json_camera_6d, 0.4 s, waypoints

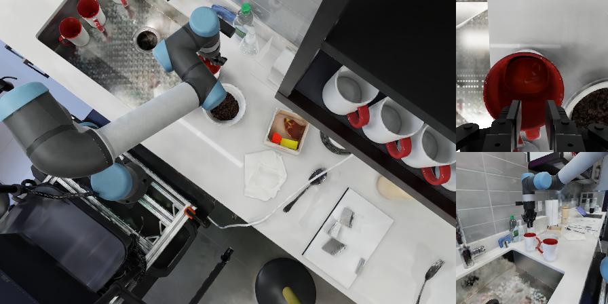R -61 -309 1290, 0 10 100, 81 59 -6, 20. Camera 1433, 0 -10 -99
{"arm": {"position": [-0.061, -0.309, 1.290], "rotation": [0.592, -0.802, 0.081, 0.806, 0.589, -0.056], "gripper": 0.020}}

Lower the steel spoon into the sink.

{"arm": {"position": [0.052, -0.244, 1.280], "rotation": [0.560, -0.820, 0.115, 0.825, 0.565, 0.008], "gripper": 0.020}}
